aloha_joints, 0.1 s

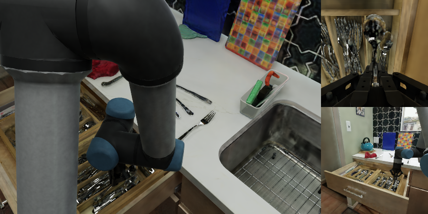R joints -213 -59 137 -159 -83 39, 387 -54 -104, -7 20 -98, -95 -30 1, 6. Camera -130 -3 716, 66 -27 -70, -38 -92 0
[-3.720, -1.026, 2.396, -2.767, -1.442, 0.674, 0.07]

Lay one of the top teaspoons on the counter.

[-3.719, -1.060, 2.400, -2.738, -1.441, 0.674, 0.00]
